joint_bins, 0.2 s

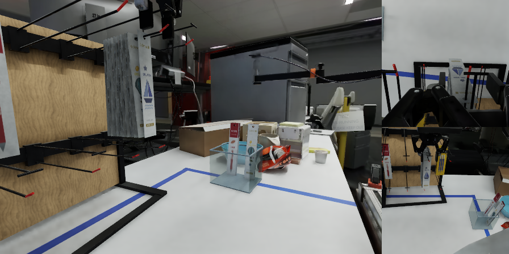R joints 16 -22 2 -130 0 109 12, 420 139 388, 0 0 -100, -11 99 0, 53. Camera 191 398 267, 54 -83 -13, -84 -54 -2

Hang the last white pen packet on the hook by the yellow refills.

129 111 130 115 129 124 135 157
